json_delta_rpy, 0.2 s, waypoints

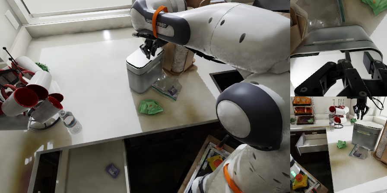R 537 -291 278, 11 -3 -99, 18 98 -1, 29. Camera 183 229 789, 36 -47 -81, -81 -59 -1

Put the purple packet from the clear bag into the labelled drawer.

{"arm": {"position": {"x": -45.6, "y": -22.0, "z": -1.5}, "rotation": {"roll": 1.0, "pitch": 1.0, "yaw": -20.3}, "grip": 0.55}}
